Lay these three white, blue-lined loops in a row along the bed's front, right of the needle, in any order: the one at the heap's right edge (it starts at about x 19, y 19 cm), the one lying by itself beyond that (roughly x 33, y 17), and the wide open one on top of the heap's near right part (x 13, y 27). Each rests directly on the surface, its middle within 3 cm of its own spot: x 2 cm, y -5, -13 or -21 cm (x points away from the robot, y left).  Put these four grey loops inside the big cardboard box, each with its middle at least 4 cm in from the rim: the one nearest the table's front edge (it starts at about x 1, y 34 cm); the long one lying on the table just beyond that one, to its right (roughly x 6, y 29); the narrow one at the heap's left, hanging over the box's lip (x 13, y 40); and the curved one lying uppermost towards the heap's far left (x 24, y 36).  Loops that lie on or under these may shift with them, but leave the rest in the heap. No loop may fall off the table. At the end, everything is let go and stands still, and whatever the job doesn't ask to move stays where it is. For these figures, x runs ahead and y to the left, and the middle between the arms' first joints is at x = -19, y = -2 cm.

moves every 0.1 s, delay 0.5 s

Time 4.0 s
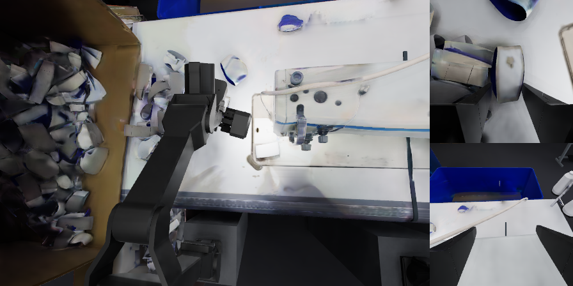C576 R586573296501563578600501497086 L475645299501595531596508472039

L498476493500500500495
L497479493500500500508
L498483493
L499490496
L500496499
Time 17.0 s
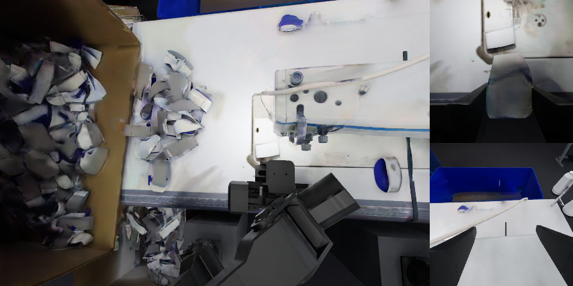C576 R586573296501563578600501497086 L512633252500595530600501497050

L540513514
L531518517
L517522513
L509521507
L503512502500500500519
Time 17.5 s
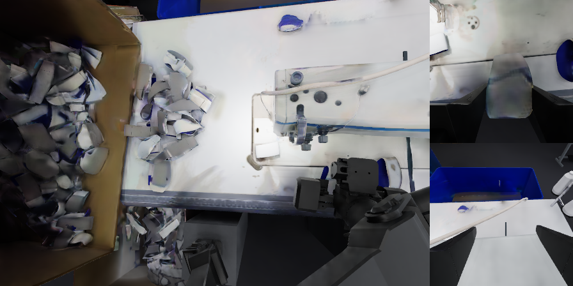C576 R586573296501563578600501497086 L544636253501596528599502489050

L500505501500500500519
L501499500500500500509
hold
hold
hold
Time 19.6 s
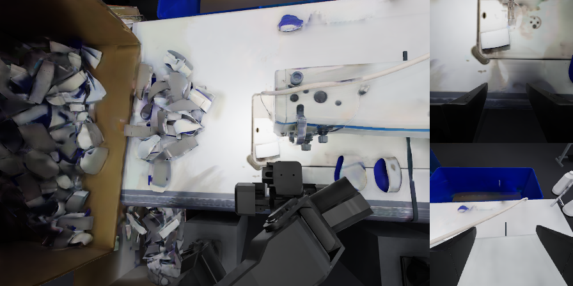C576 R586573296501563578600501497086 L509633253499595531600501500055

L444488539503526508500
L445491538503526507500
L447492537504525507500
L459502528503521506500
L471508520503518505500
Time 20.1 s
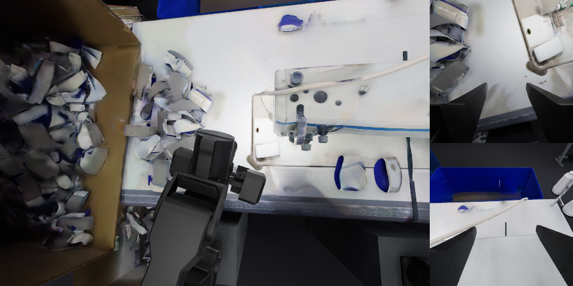C576 R586573296501563578600501497086 L478629267502594534594510466056

L487508509501510502500
L496502504501503501500
hold
hold
hold
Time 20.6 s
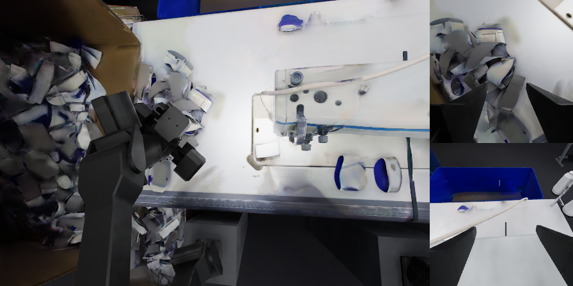C576 R586573296501563578600501497086 L455627283508592538571522433056

hold
L501502503500517500500
L503505506500534500500
L504508509500532500500
L504511509500521500500
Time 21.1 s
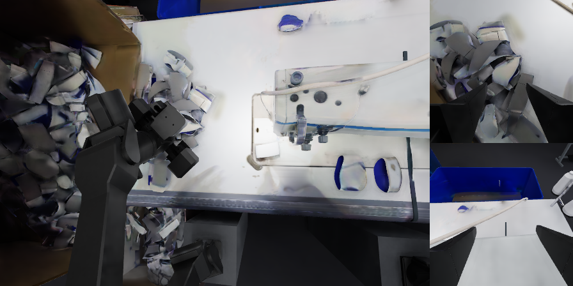C576 R586573296501563578600501497086 L453628285509592538567523430056

L504516508500509500500
L505519508
L506519508
L506518507
L503511504500500500495
L501504501500500500495
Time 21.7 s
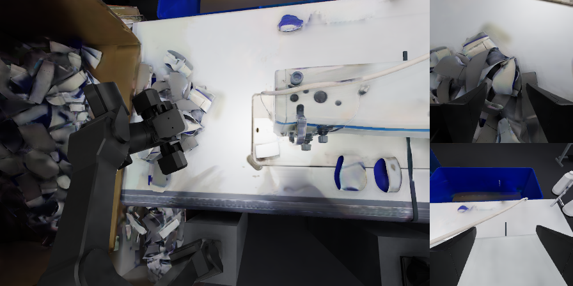C576 R586573296501563578600501497086 L454632287523592532535523409056

L500500500499499499495
L500501499500500499495
L500500500500500500495
L501501500500500500495
L500500501500500500495
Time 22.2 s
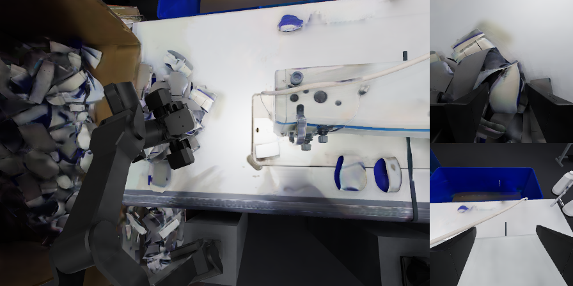C576 R586573296501563578600501497086 L457640290523592532534523409051

L499501500500500500495
L500488498500500500495
L502476496500500500495
L502469494500500500495
L503471491500500500508
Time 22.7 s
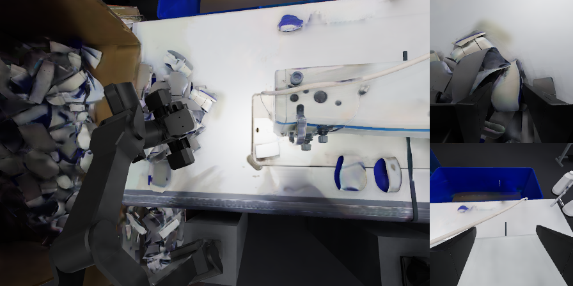C576 R586573296501563578600501497086 L457640290524592532534523409042

L502482495
L501495497
hold
hold
hold
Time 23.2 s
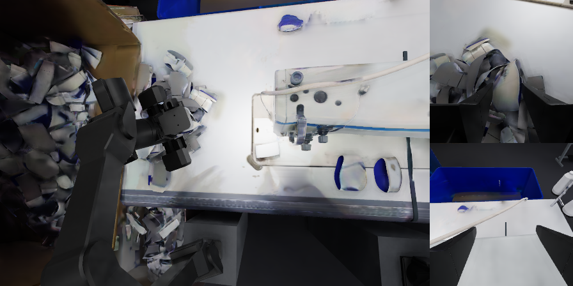C576 R586573296501563578600501497086 L457631288524592532534523409039

hold
L509501490
L518501480
L531503466
L540503458
L543505457498488497500
L541505462496476495500
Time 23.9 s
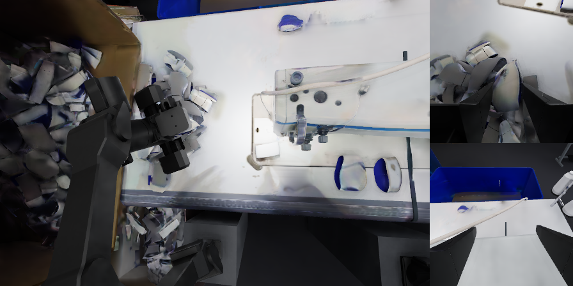C576 R586573296501563578600501497086 L458628287523592532534523409039

L541506466493462493500
L542507469492455491500
L542507473492451490500
L541507475492451490500
L544506480496464492500
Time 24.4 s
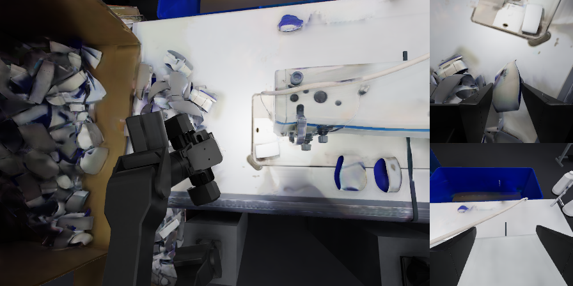C576 R586573296501563578600501497086 L475629269522592532543521412039

L547505483500476493500
L556503490506492495500
L563503494511502496500
L562504501510505498500
L557505505507503498500
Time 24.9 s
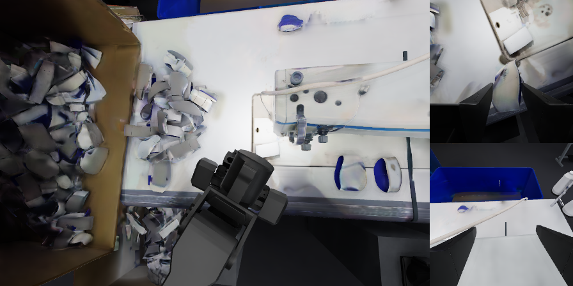C576 R586573296501563578600501497086 L495632256508594532594503466039

L545510511504501499500
L535514513
L520519511
L510520507
L502513502500500500517
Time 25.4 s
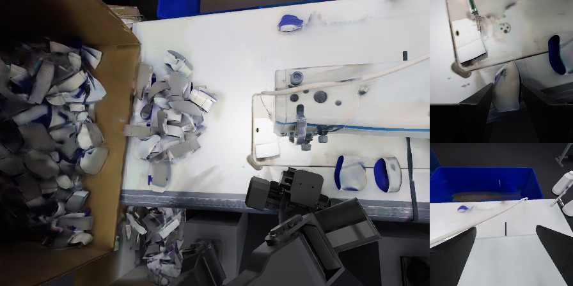C576 R586573296501563578600501497086 L523635253511590543597500474039

L501504500500501500517
L500501499499501500508
hold
hold
hold
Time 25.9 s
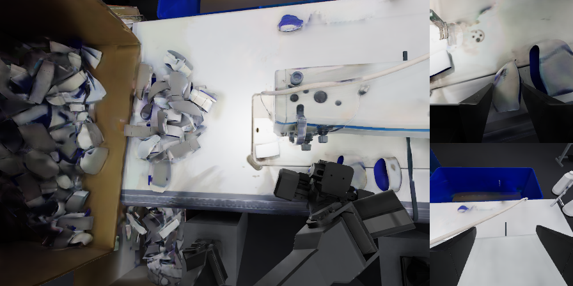C576 R586573296501563578600501497086 L535643257512588545597500474043

hold
L496490495
L492480488500499501500
L473478485490484502511
L455480486481470503511
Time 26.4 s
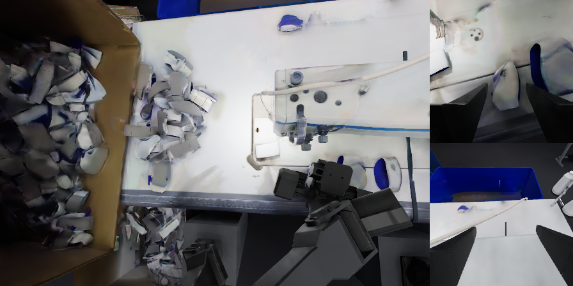C576 R586573296501563578600501497086 L536643257512589545596500473055

L439488491485477502500
L435493497495493501500
L433498501499501501500
L433497503498501501500
L434497504494502502500
L433497504491503504500
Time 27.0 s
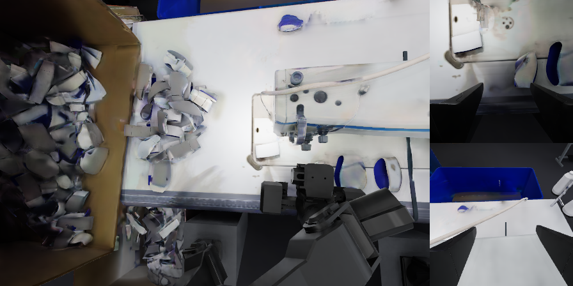C576 R586573296501563578600501497086 L522635252500594533600501498066

L433496504490503504500
L433496504490503503500
L433495505491503503500
L434496505490503503500
L436498505490502504500
